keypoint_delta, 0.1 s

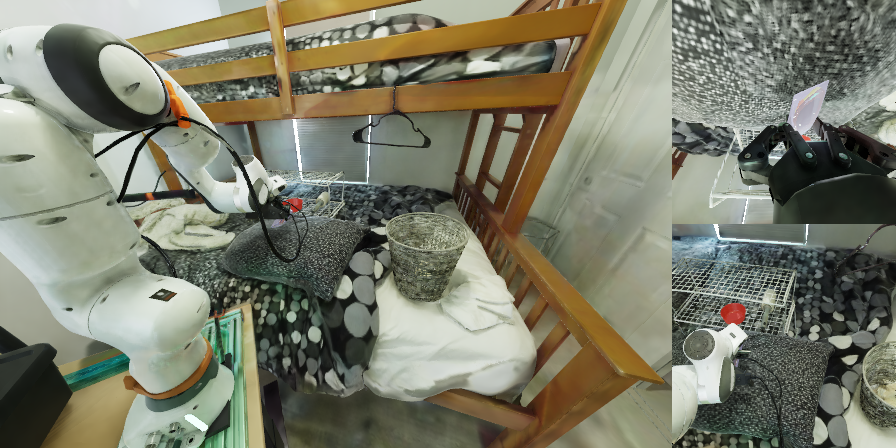R -271 401 806, 7 86 50, -99 0 13, 42. Camera 620, -2 48 88, 100 5 0

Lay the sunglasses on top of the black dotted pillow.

R500511502463496510543496501
